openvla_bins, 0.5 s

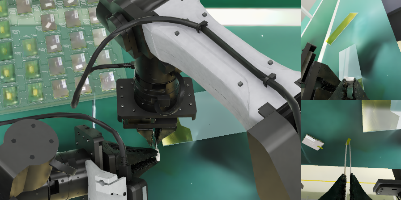R 4 52 799, -4 65 76, 100 -3 7, 7. L -2 75 732, 88 -15 45, 3 97 26, 9. Camera 854, 4 -33 -94

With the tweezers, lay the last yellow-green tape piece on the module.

116 131 126 130 113 88 13 123 131 127 130 113 88 0
